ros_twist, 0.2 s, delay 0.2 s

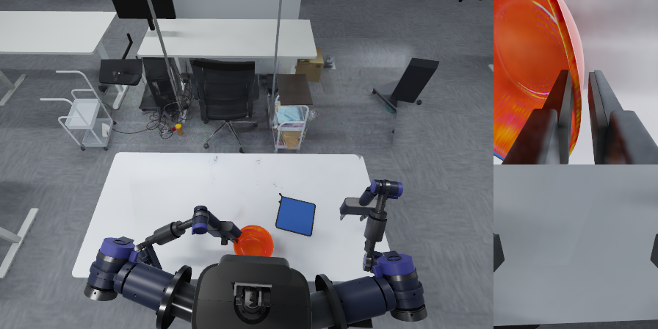R 409 -476 165, -1 -1 -100, 0 -100 1, 90. L 283 94 109, -8 -43 -90, 16 89 -44, 9. Camera -145 2 1397, 57 4 -82, 6 -100 -1

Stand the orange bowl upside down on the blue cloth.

right_twist: {linear: {x: 0.000, y: 0.000, z: 0.000}, angular: {x: 0.00, y: 0.00, z: 0.00}}
right_gripper: {position: 0.089}
left_twist: {linear: {x: 0.002, y: 0.000, z: 0.002}, angular: {x: 0.01, y: 0.14, z: 0.12}}
left_gripper: {position: 0.000}
